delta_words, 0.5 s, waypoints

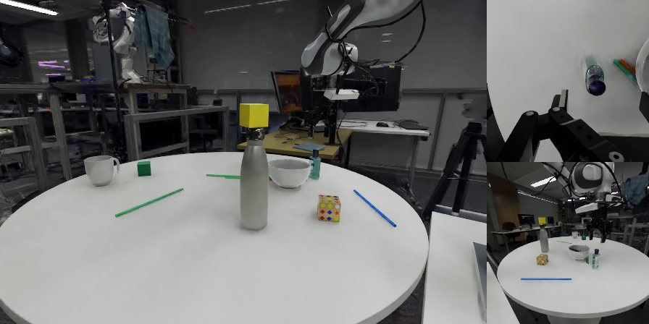R 289 160 981, 1 100 0, -87 1 -49, 76. Camera 328, 0 26 97, 100 -1 0

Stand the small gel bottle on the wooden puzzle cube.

R left 6 down 7 away 9 tipaway 0 open 1
